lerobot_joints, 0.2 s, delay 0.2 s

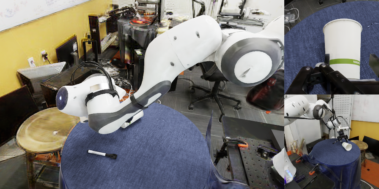R joints -1 65 8 -61 -45 91 -43, 651 -125 70, -37 -65 -66, -88 48 2, 71. Camera 475 479 631, 14 -80 -58, -98 -20 4
{"j1.pos": -1.0, "j2.pos": 65.0, "j3.pos": 7.6, "j4.pos": -61.2, "j5.pos": -45.3, "j6.pos": 90.6, "j7.pos": -43.2, "grip.pos": 80}

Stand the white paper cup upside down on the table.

{"j1.pos": -1.2, "j2.pos": 68.1, "j3.pos": 7.0, "j4.pos": -57.9, "j5.pos": -45.0, "j6.pos": 91.0, "j7.pos": -42.5, "grip.pos": 80}
